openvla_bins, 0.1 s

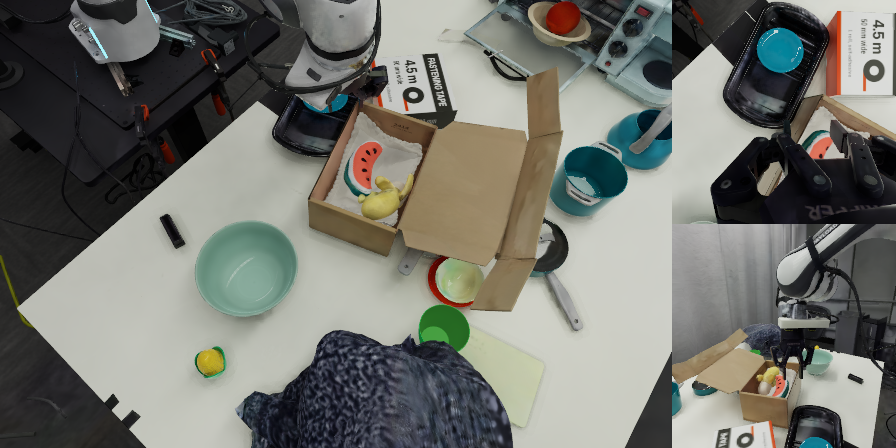R 16 -211 807, 5 14 99, 99 -13 -3, 50. Camera 790, 0 -45 -89

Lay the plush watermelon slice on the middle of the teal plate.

133 134 127 123 123 142 154
